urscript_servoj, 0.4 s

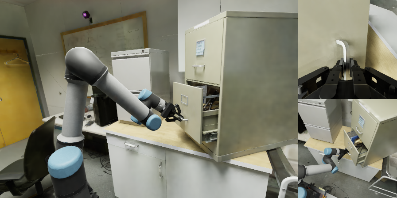R joints -211 -74 122 -189 -98 97, 591 -243 220, 58 -53 -62, -45 42 -79, 11. Camera -228 -553 563, 81 53 -23, 54 -84 -6
servoj([-3.6854, -1.2970, 2.1324, -3.3048, -1.7186, 1.7006])
rq_move(221)

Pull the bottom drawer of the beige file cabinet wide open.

servoj([-3.6679, -1.3666, 2.2275, -3.3281, -1.7333, 1.7125])
rq_move(255)
